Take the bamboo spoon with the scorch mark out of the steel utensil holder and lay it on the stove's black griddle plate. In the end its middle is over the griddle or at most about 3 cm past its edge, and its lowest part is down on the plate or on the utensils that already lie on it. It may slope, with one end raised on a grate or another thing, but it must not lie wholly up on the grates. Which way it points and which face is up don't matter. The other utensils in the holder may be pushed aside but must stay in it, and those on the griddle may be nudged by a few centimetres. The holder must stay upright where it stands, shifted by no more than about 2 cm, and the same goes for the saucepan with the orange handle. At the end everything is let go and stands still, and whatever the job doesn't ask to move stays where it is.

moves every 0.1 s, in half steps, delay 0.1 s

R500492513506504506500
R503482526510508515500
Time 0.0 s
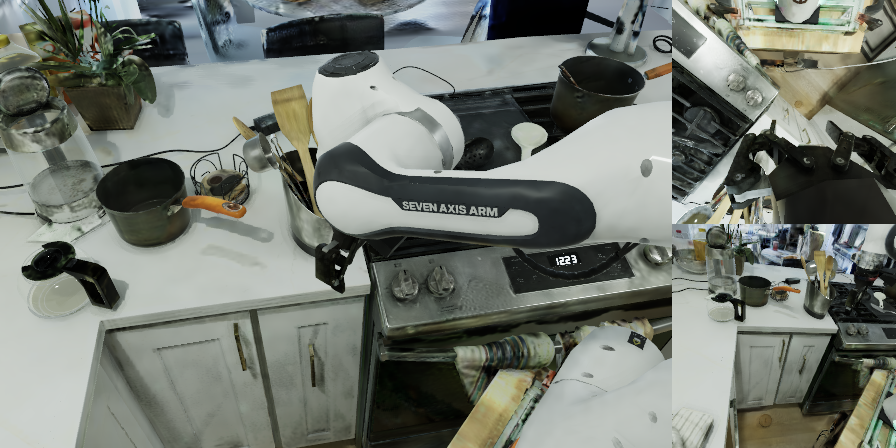C545 R509654375506600498437502422089e596569299

R503468548518512524500
R509458563525518534500
R514454572530520538500
R517454573531522540500
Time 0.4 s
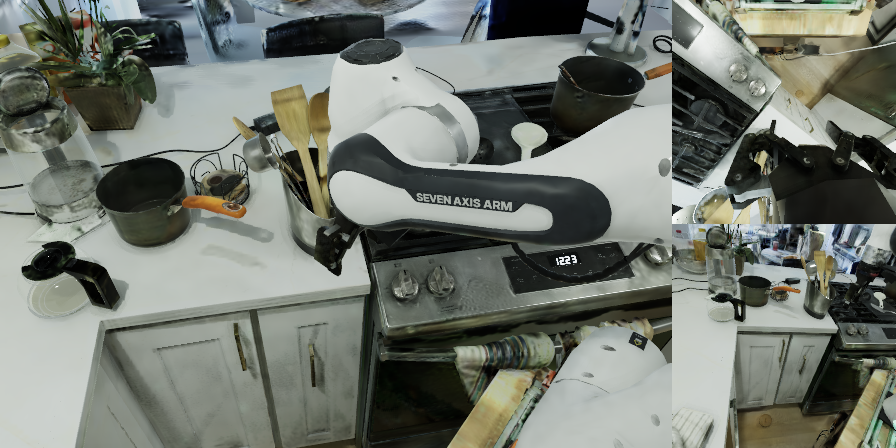C545 R508650382495600506433501426089e599570297

R514456572532522542500
R512458573532522542500
R509460572531524540500
R509462572531524540500
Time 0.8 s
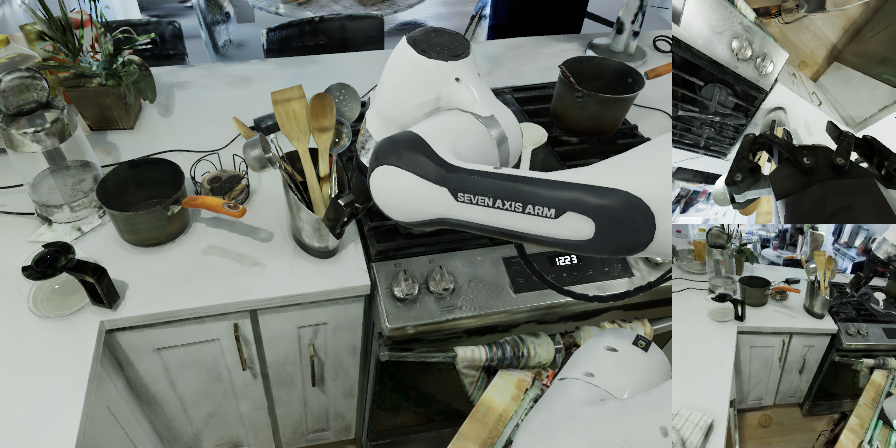C545 R508643395476595522426497433089e604574291

R506464574531524540500
R506464574529522541500
R503466573529522541500
R502466576529522541500
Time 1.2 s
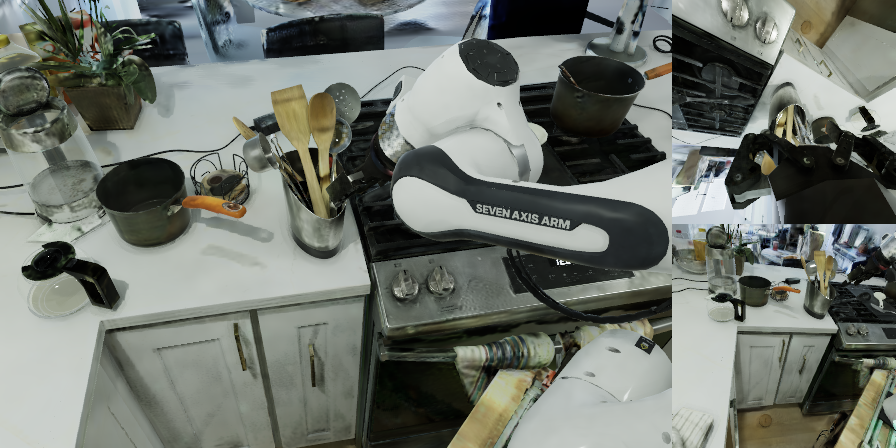C545 R508638407462584539421492440089e606576288

R505478552521516530500
R503482548517516527500
R502484549516516525500
R499484553516514525500
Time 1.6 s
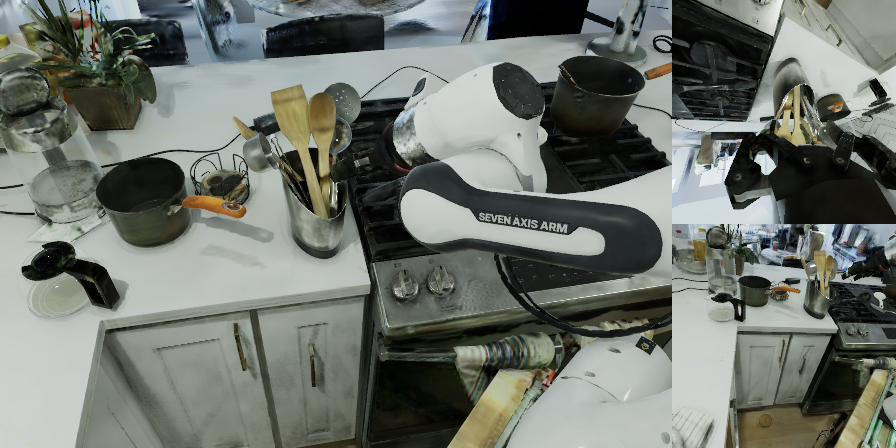C545 R508633415453571552418485445089e607576289

R500492538512512518500
R498494535510510515500
R495492528509508516500
R495492528508506514500
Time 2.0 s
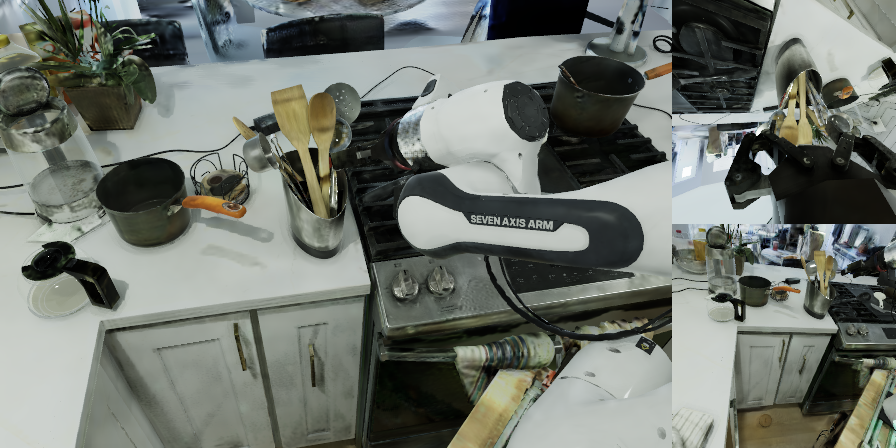C545 R508632421450563559416482448089e605574292

R495494525508506514500
R494494523507506512500
R494494522507506512500
R494494522507506512500
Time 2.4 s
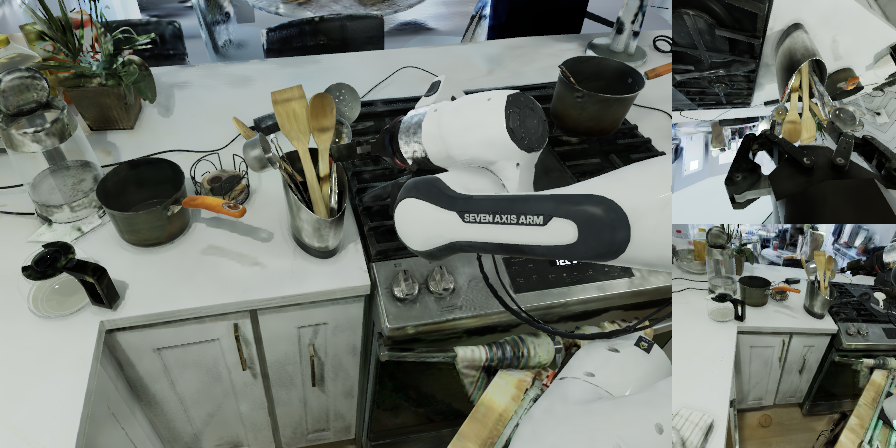C545 R507630425448558563416479450089e604573295

R496496518506504511500
R498498513502502508500
R497498506501502506500
R497498504
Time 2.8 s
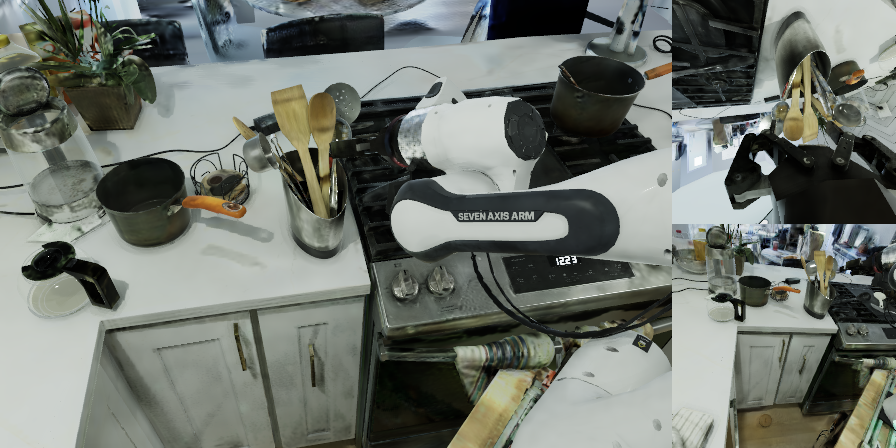C545 R507630427447554565416477451089e603572297

R497496504
hold
hold
hold
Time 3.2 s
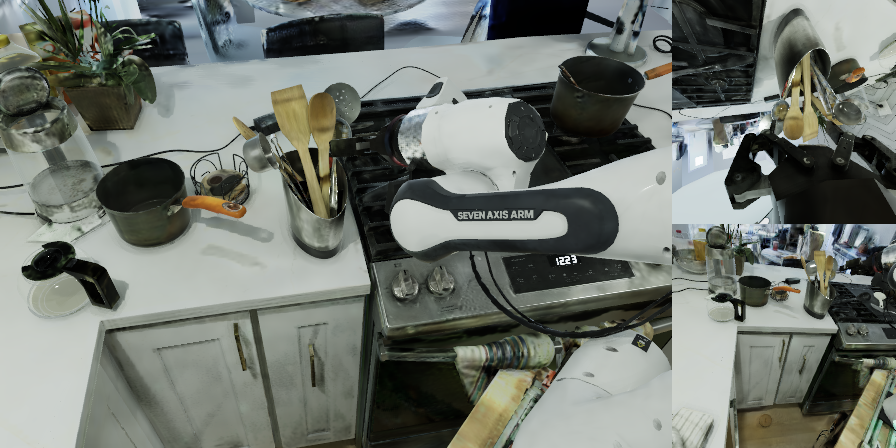C545 R507630427447553566416476451089e603571298

hold
hold
hold
hold
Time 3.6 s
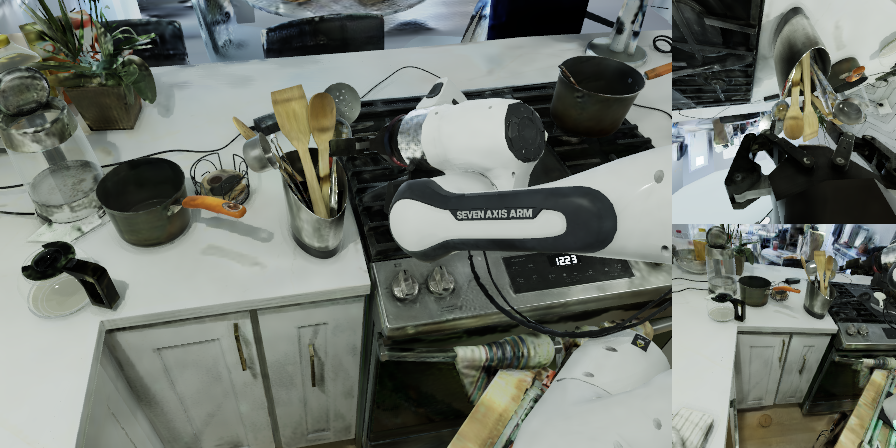C545 R507630427447553566416476451089e603571299

R487520509500500500460
R476542522500500500460
R462558539500500500460
R456564549501500497460
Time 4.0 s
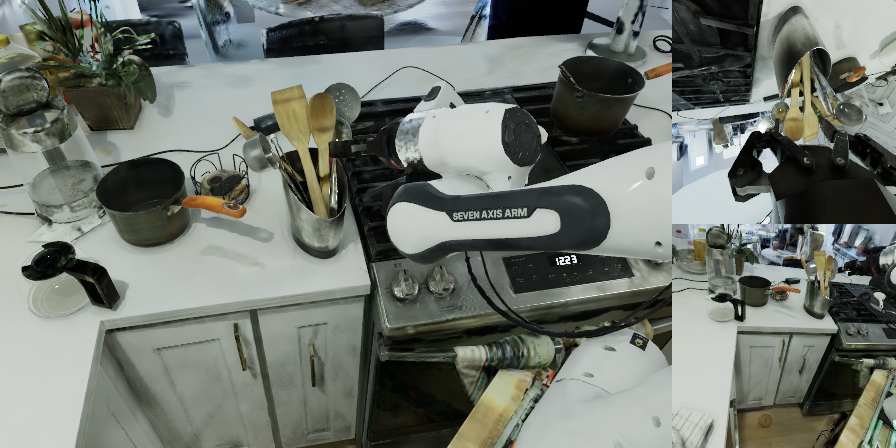C545 R505632428446552566416475451072e602570302

R459552550501500497465
R461538553500500496474
R464524551503498496483
R470512546503498496493
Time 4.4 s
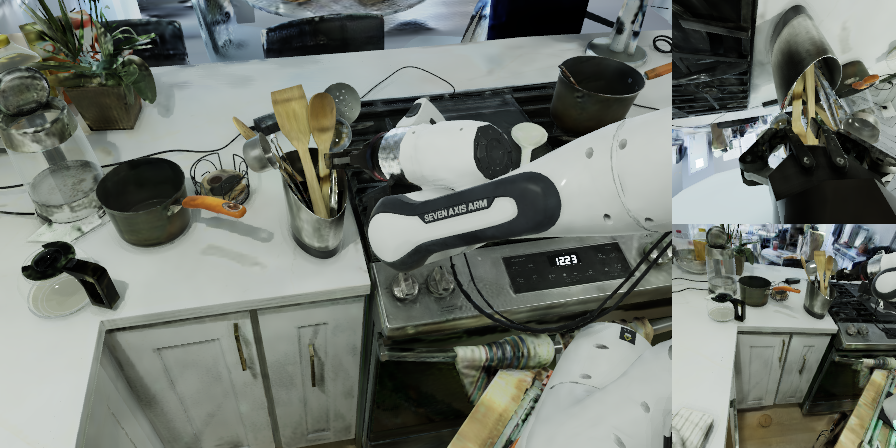C545 R500641433446553565416474452036e596567314

R475508538
R480504534
R485500526
R486498524
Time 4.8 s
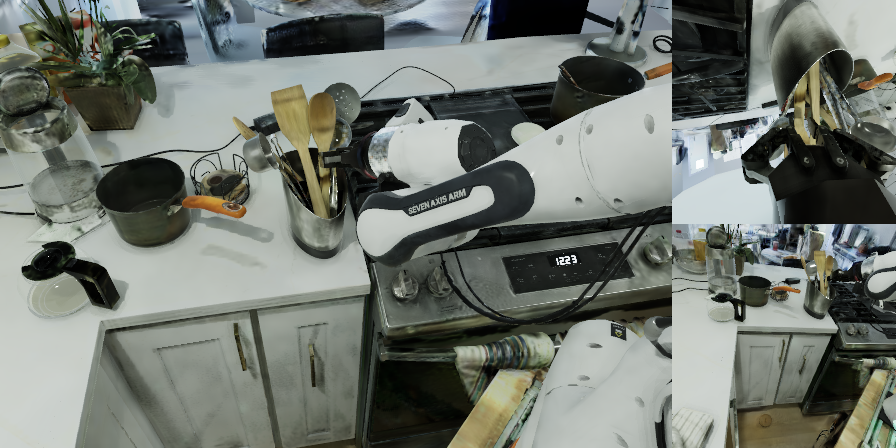C545 R497644437446553565416474452032e592566320

R486498521
R485500519
R485500519
R484500520
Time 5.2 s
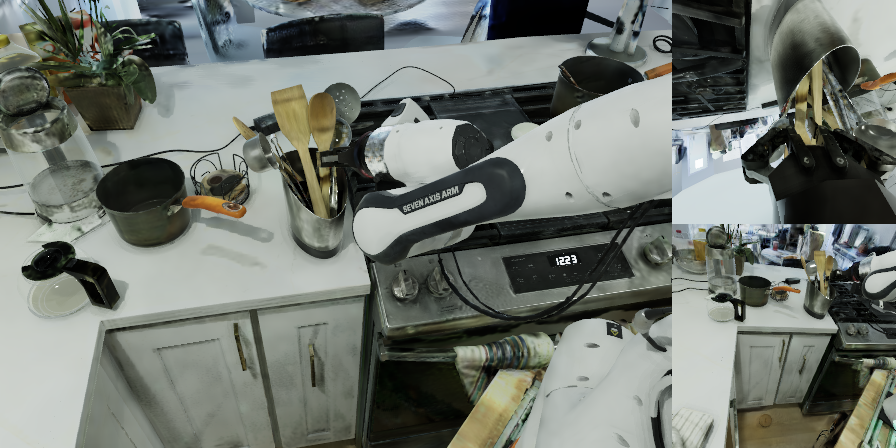C545 R496645439446553566416475452032e590566323

R481498519
R484496518502500499468
R487494514502500499468
R491494512502500499471
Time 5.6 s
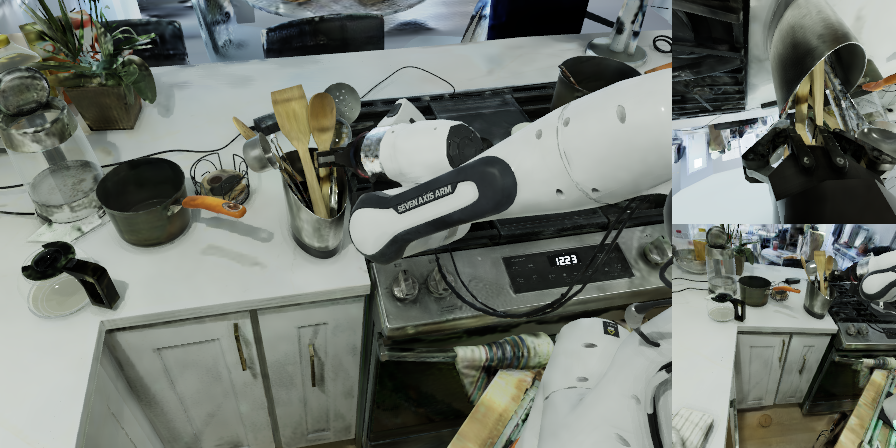C545 R495646440447553566416476451027e588566325

R491494509500500500476
R491494509500500500476
R491494509500500500476
R493494508
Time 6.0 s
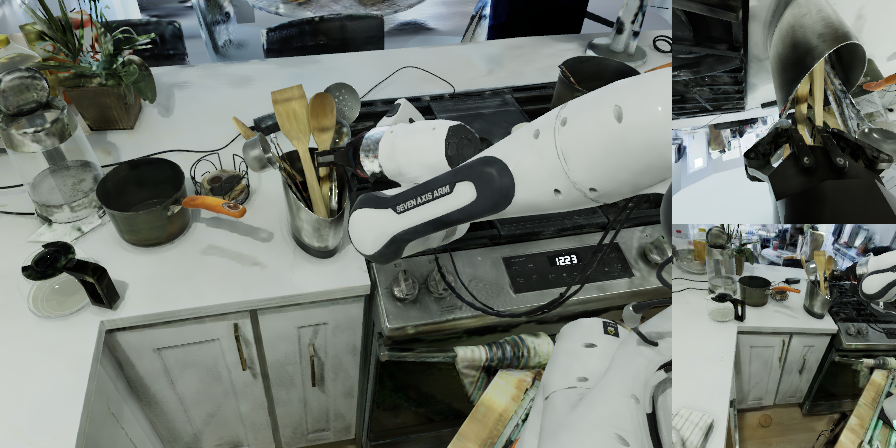C545 R494646440447553566416476451024e588566325

R495494507
R499496507
R502496504
R504498503
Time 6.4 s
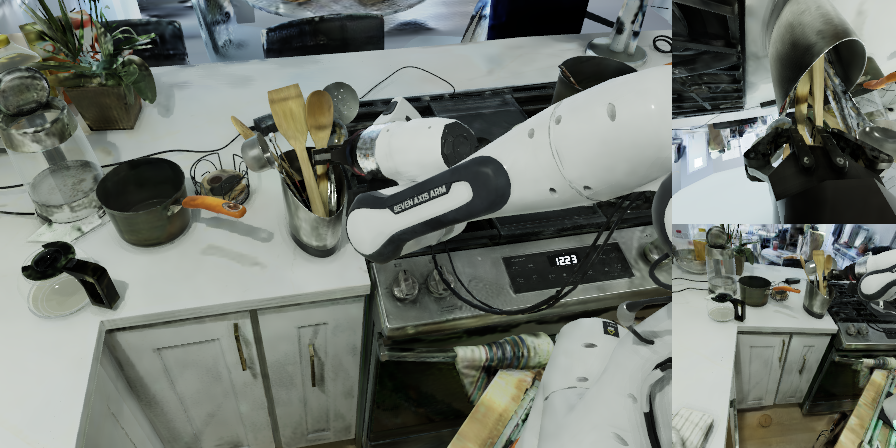C545 R493645441446553566416476451024e587566326

R503498501
R504500500
R504500500
R504500500
R504502498
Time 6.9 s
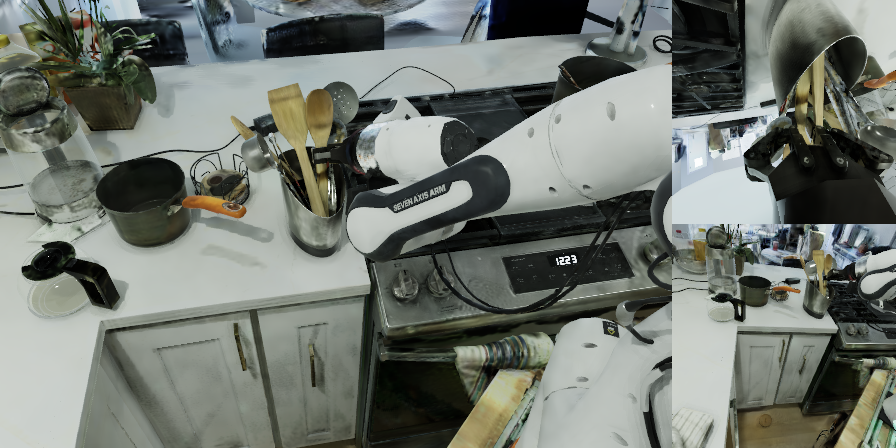C545 R493645441447553566416476451024e586566326

R504502498
R503502496
R503502496
R503502496
R503502496
R503502496
R503502496
R501502497
R500502496
R500502496
R500502496
R500502496
R500502496
R500502496
R500502496
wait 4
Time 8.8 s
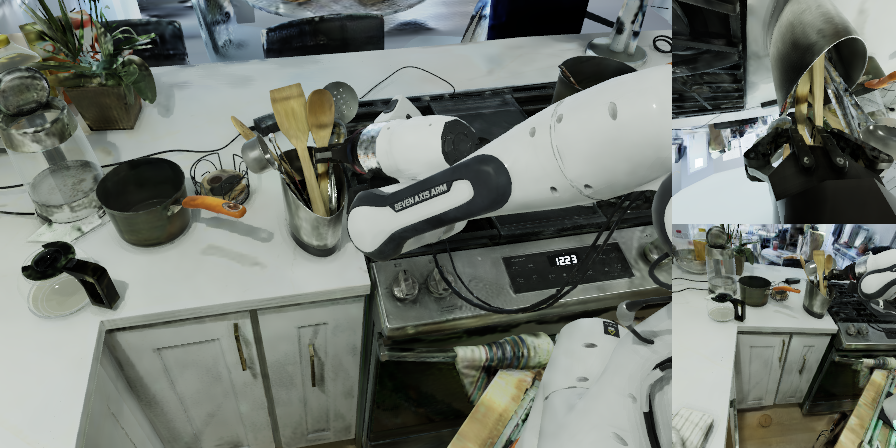C545 R494645442447553566416476452024e587566325

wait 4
R499486507
R498474513
R496452527
R496432539
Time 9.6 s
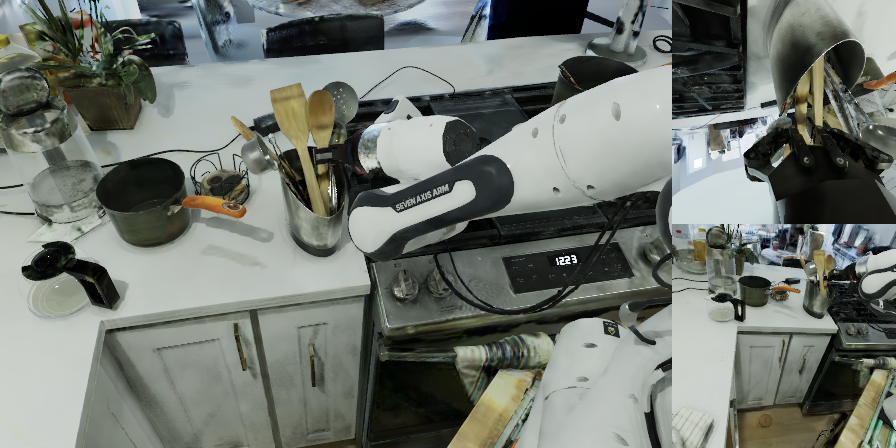C545 R494645441447554565416476451024e588566325

R495410553
R494398560
R492392566
R490390569
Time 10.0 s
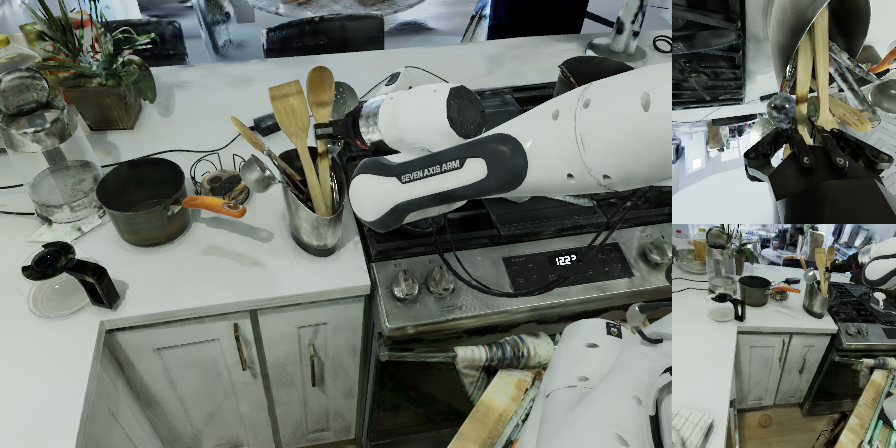C545 R494634446446554565416475451024e590566323

R488384575
R488380579
R487380582
R488380584
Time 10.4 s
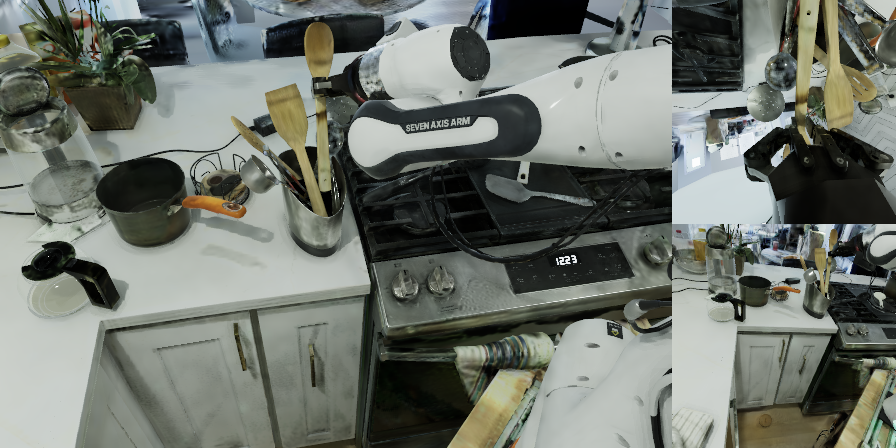C545 R494617454446553565417475451024e591566323

R483418566
R478452548
R474484532
R475498525
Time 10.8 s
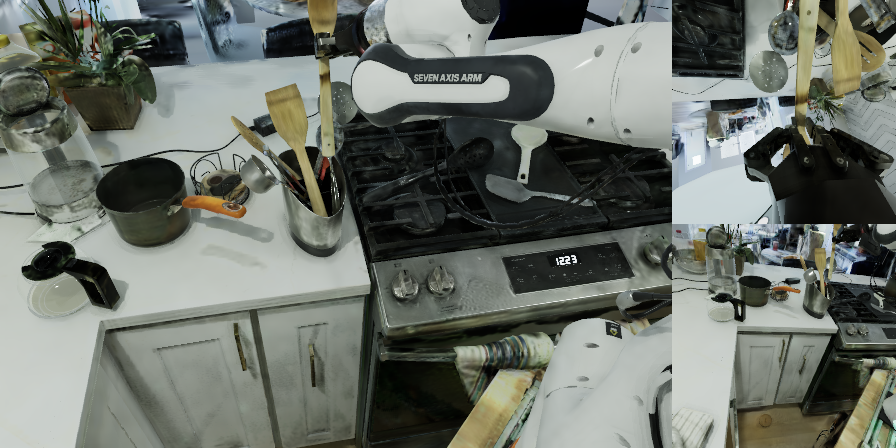C545 R495605461446553565416476451024e591566324

R476500522
R477498521
R481496519
R487498514
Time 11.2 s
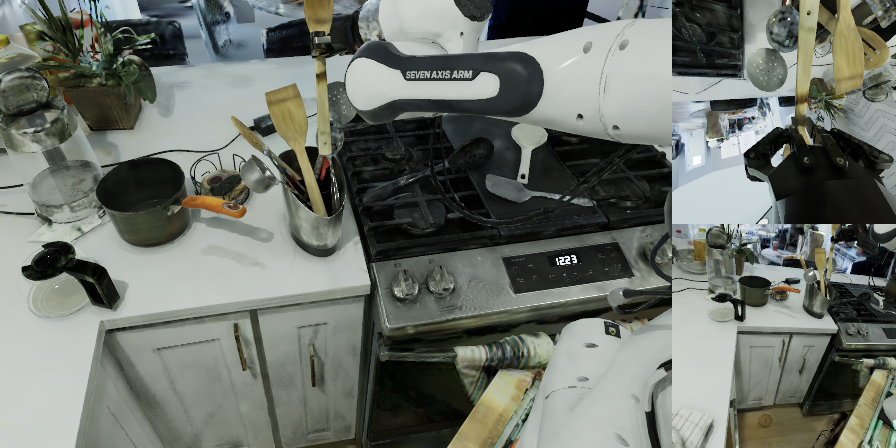C545 R493605462446553565416476451024e589566325

R496498509
hold
hold
R503498496
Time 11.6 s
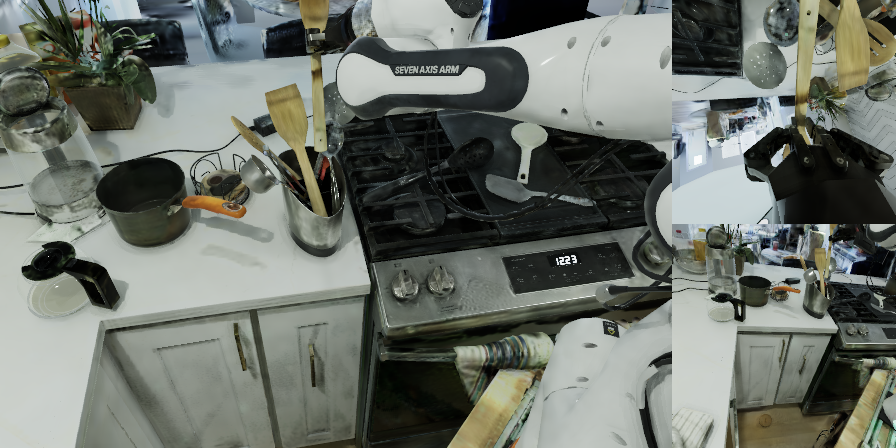C545 R492605465447553566416476452024e586566326

R502500495
R501500493
R501500493
R501500493
R501500493
R501500493
R502500495
R502502495
R502502495
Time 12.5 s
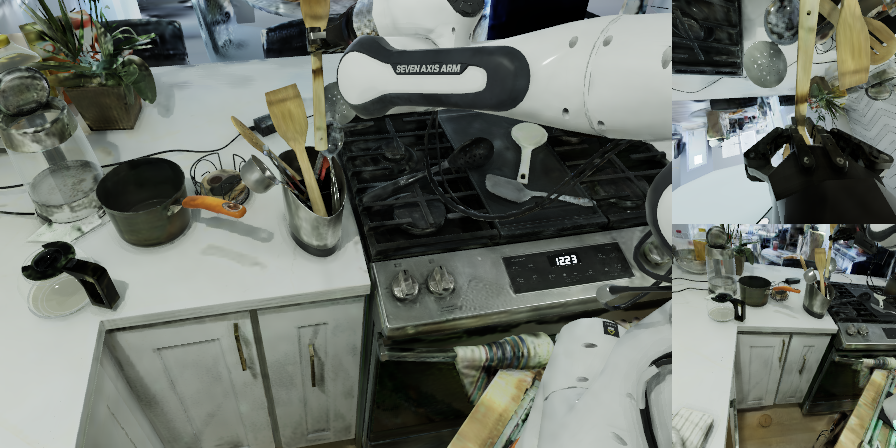C545 R492604465447553566416476452024e586566326

R500504496
R500502496
hold
hold
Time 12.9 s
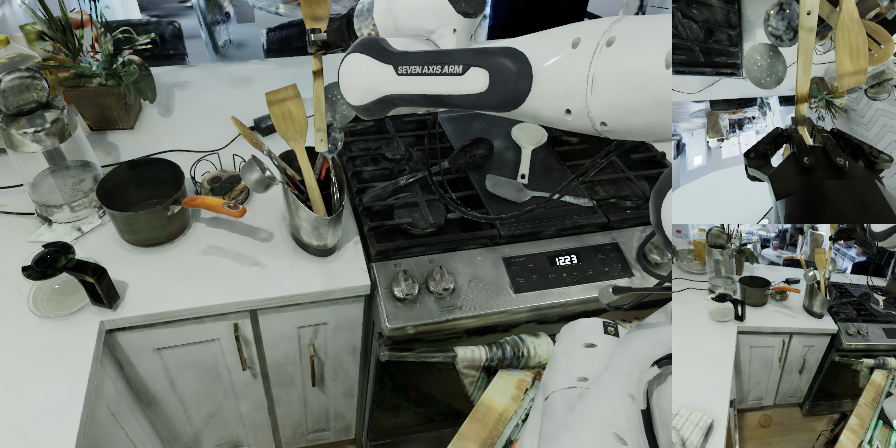C545 R492605464447553566416476451024e587566326

hold
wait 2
R521506484498500496490
R540512465495502496490
R568520457490502494490
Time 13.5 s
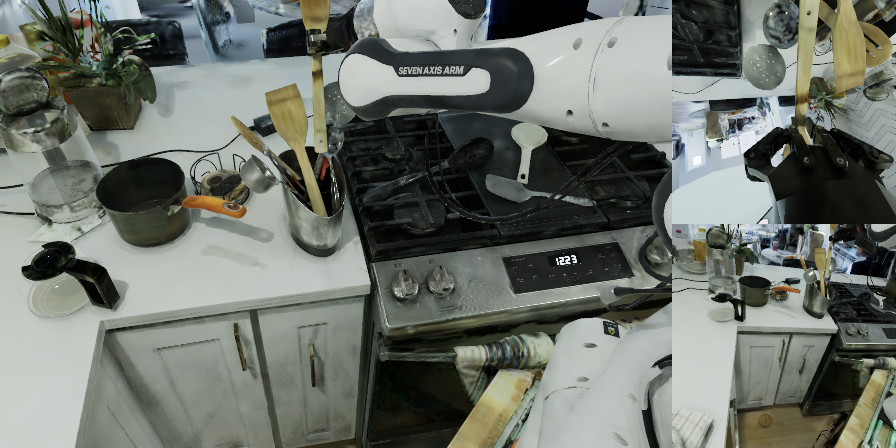C545 R492605463447553565416476451024e588566325

R586528453485504492490
R591528458485504492490
R593532470482506492490
R593538484482508492490
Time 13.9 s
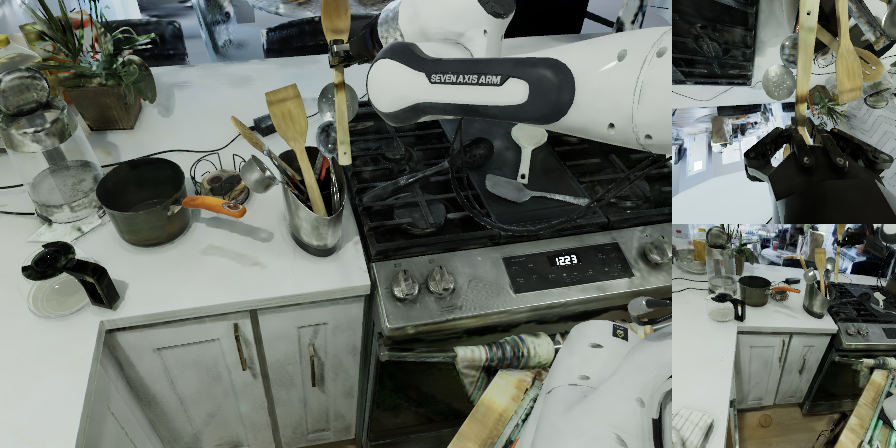C545 R503608458449559563415477453024e595567319

R595542494479508491490
R571534500485506492490
R572536511484506491490
R576540518482506487490
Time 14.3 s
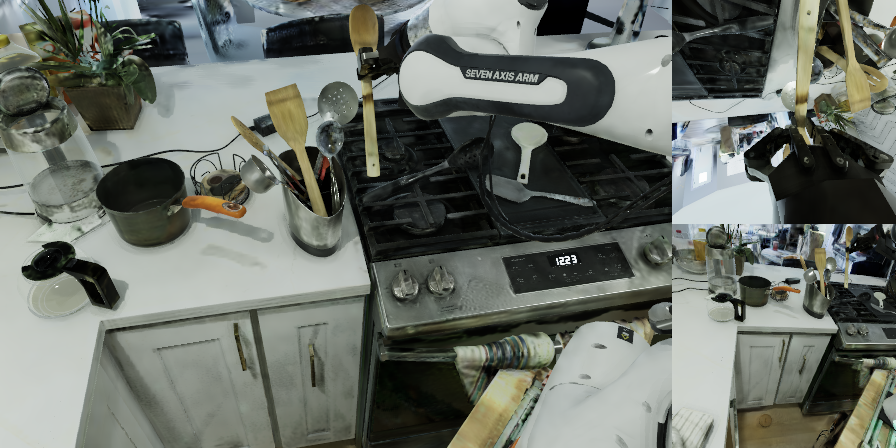C545 R515613456452566558413475457024e599568316

R588544528479506486490
R572528527484506488490
R572526536484506488490
R574528540481508485490
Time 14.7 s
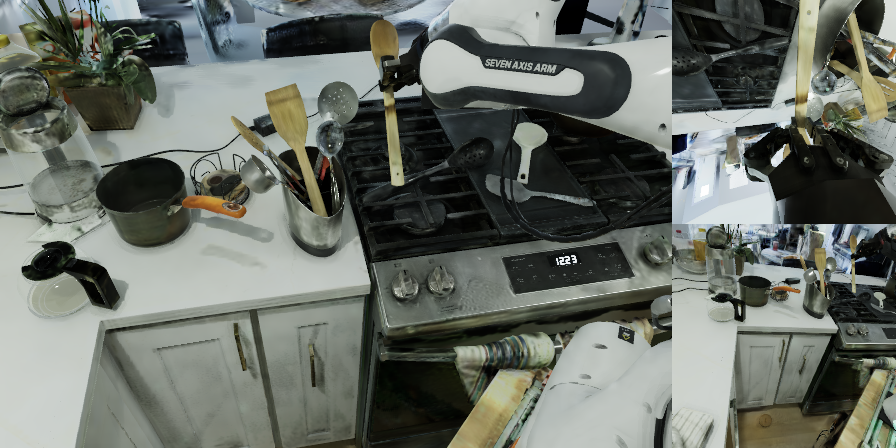C545 R525620457456573553412475460024e601568316

R583536548477508483490
R567526548482508484490
R567528552482508484490
R566532555480508484490
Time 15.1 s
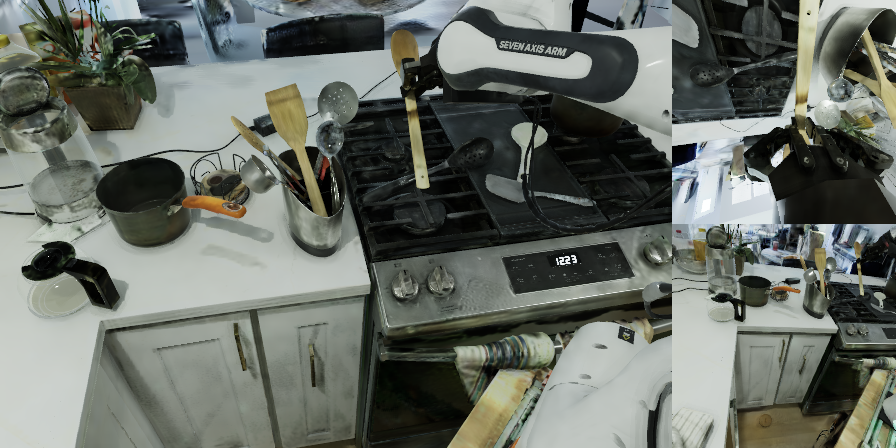C545 R536625460461580546409477464024e600568318

R575538559475510484490
R559526554482508487490
R558526557481508485490
R561528558478508485490
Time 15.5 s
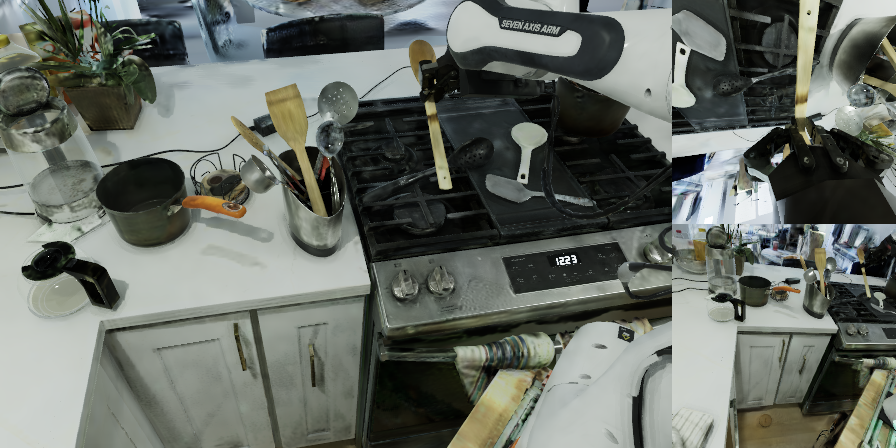C545 R546630464467586539407479469024e595567323

R570534562474508482490
R556524558482508484490
R558524562483508482490
R558528562481508481490
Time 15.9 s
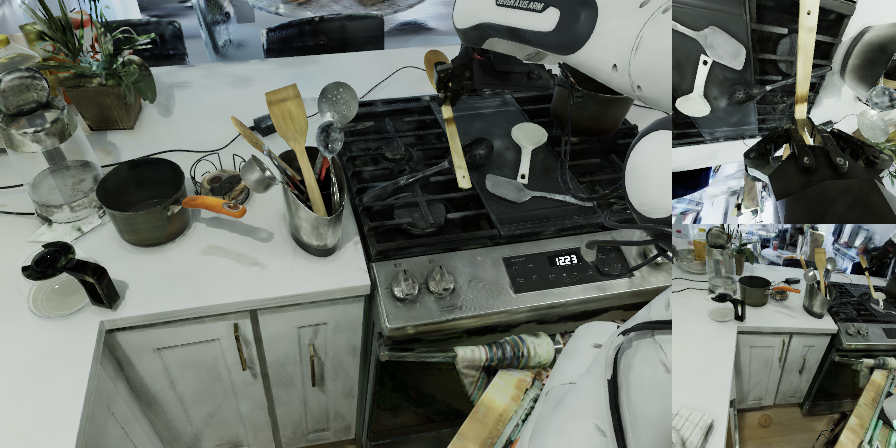C545 R555636469472591530406479473024e586567331

R569532565477508478490
R559524559482508480490
R564528563481508478490
R566532564480508476490
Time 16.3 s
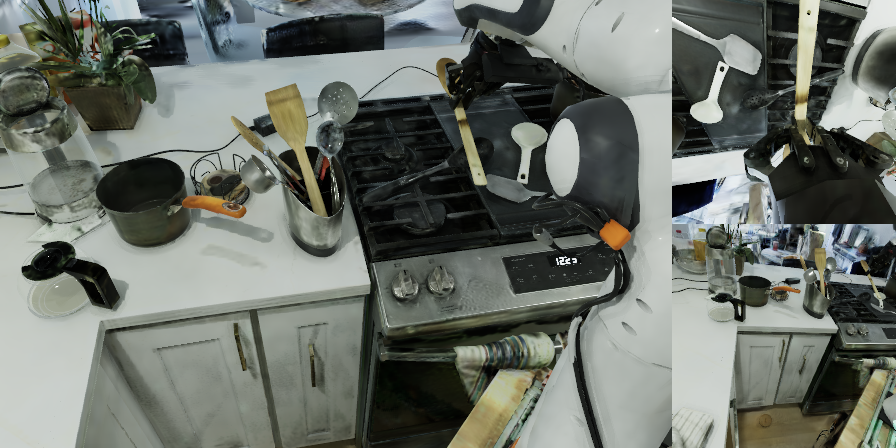C545 R563641473476595521405481477024e574569340

R577538567478508476490
R563530562482506480490
R561536562482506480490
R559542563481506481490
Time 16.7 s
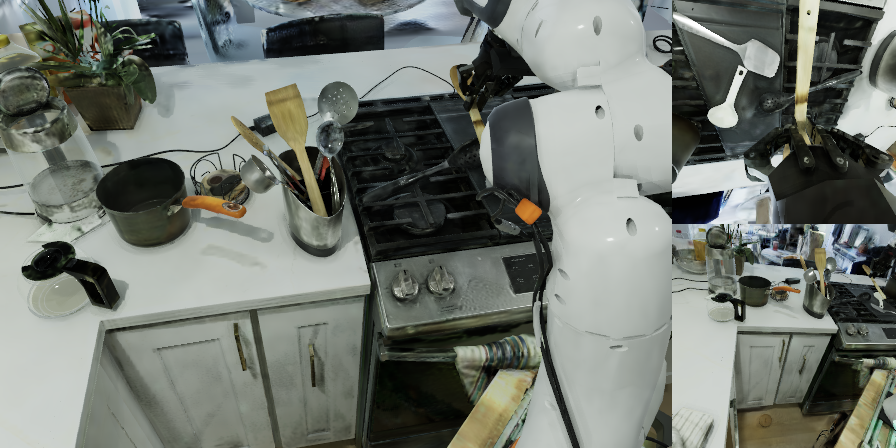C545 R572646479483598512403486481024e564575352

R567546566478506480490
R554538557482506484490
R555544559482504484490
R555550559482504484490
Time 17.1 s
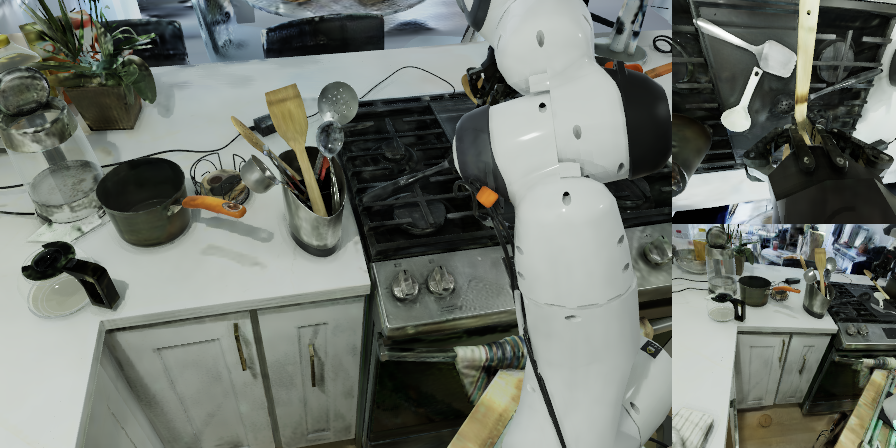C545 R581652484489599504402490485024e561583365

R561554562482504483490
R550546555485504485490
R546556552485504485490
R541566551483504486490
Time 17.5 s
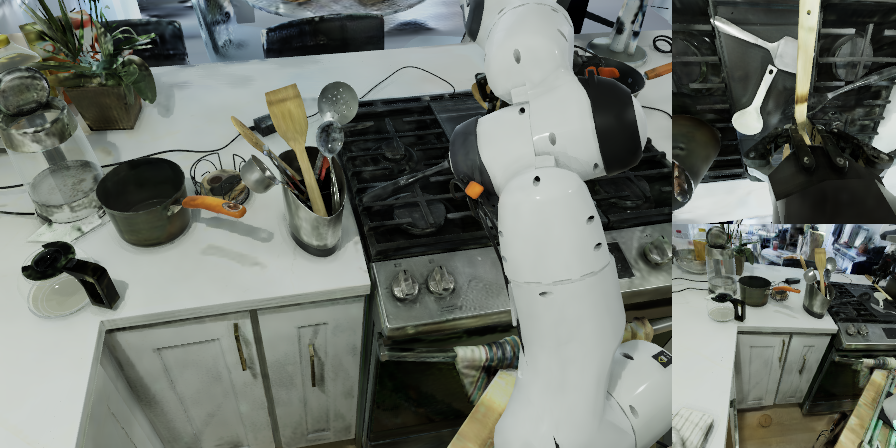C545 R589658489494600496401493487024e564593376

R544576551483504486490
R534562545487504489490
R527574538489506488490
R517582532490506490490
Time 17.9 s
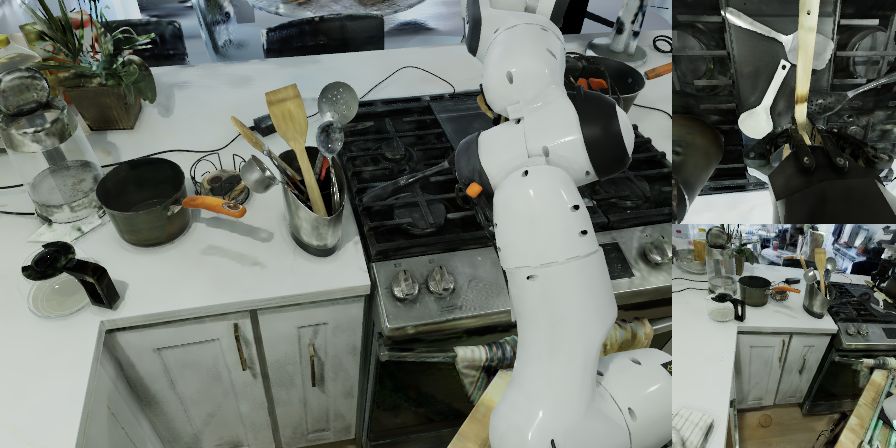C545 R595667494497599489401496487024e568604385

R506568524491506491490
R502566520493506492490
R500562516497506495490
R498550513498506496490
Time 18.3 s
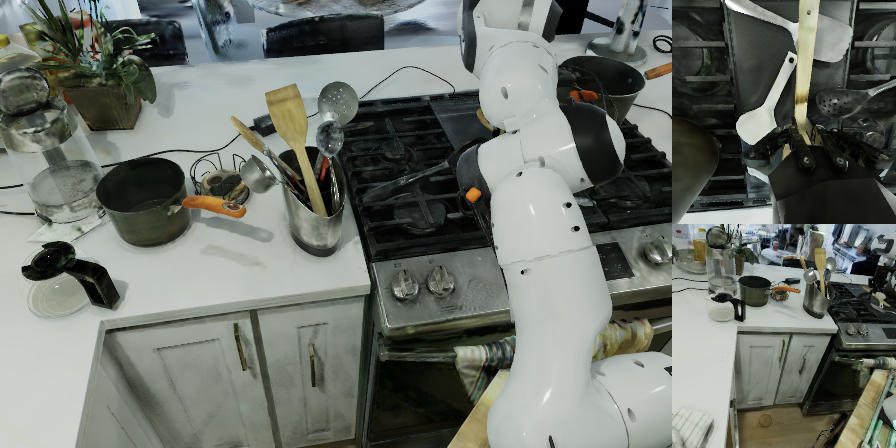C545 R597677496500599485401498487024e570611389

R499540514501506497490
R499528514503508496516
R499520514503508496516
R498516513503508496516
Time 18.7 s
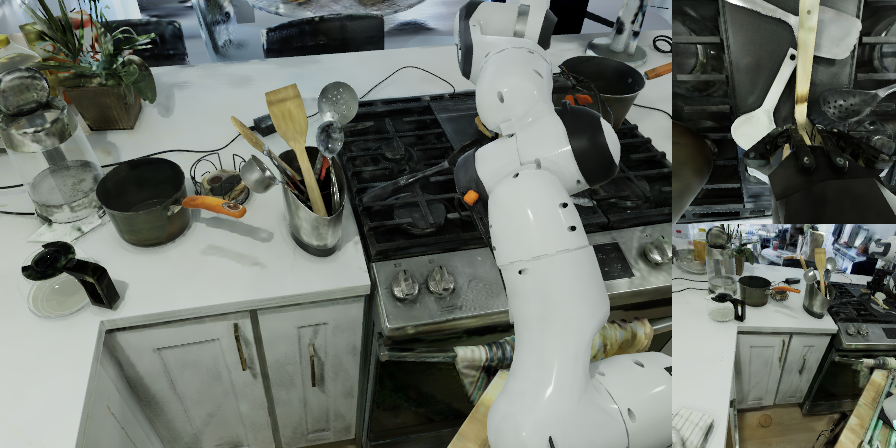C545 R597681496501599484401499487027e570613390

R498516513503506496509
R498516513503506496500
R498516513501506497500
R498514508501506497500
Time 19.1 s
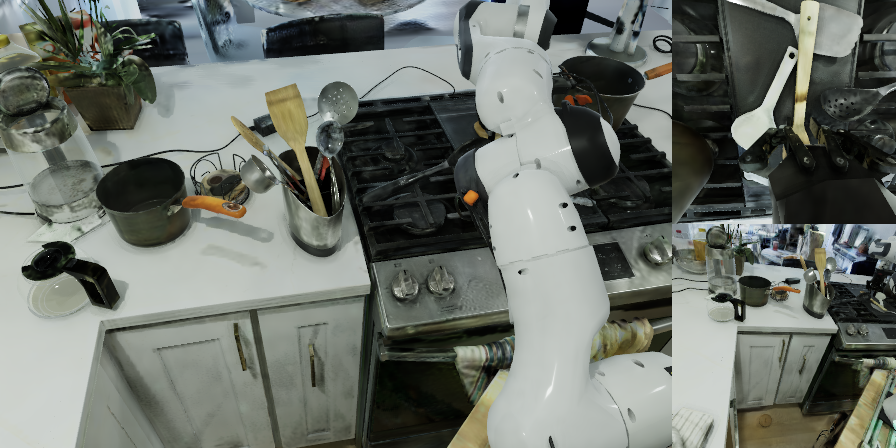C545 R597681496501599485401499488039e570613390

R499512507
R501506506
R502500504
R502496504
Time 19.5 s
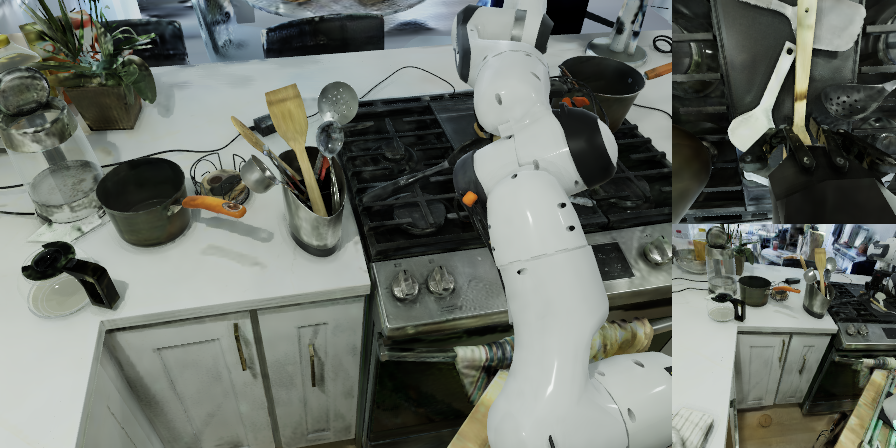C545 R597683497501599485400500490039e570614391

R501496502
R502474499
R503454496
R500418475
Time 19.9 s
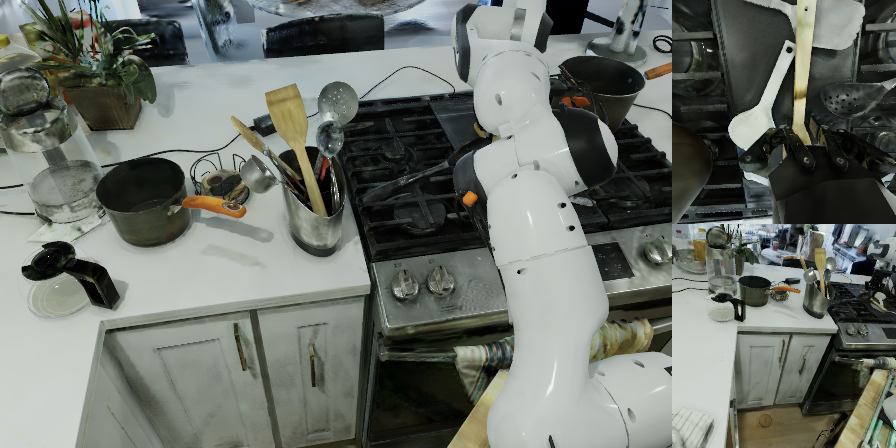C545 R596682498502599486401500490039e570613391

R498388454
R493372415496500500540
R489368383496500500540
R485408392495500503540
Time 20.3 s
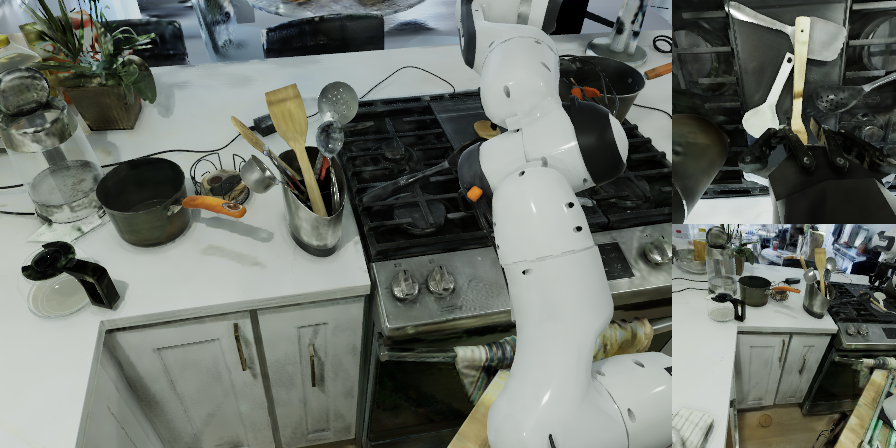C545 R597668496504599488401502490046e570608388

R481452410492500507539
R487492434492498507530
R499512453491498505521
R503516464494498501512
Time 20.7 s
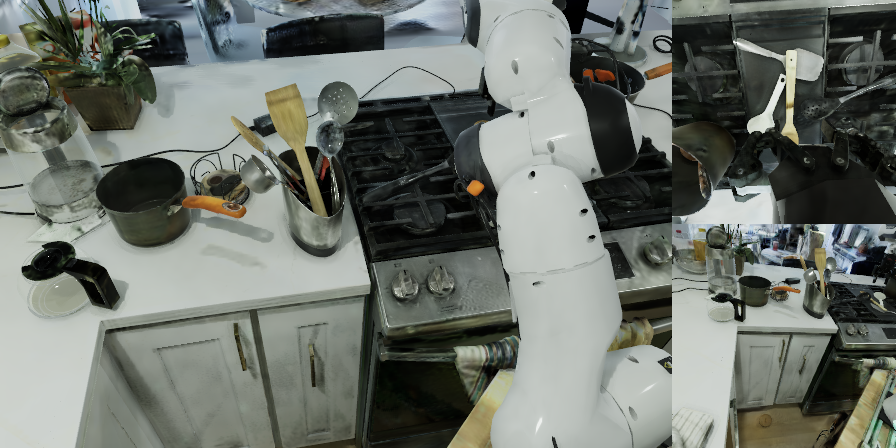C545 R595657488502599488400501491081e566597380

R503510471
R501504477
R503502480
R504502486
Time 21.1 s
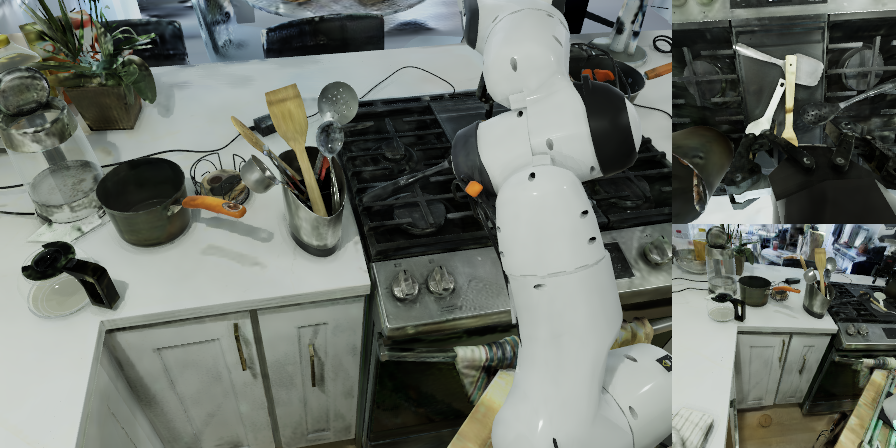C545 R595659485503599486400501490089e565596379

R507504492
R505504497
R503504501
R500502504
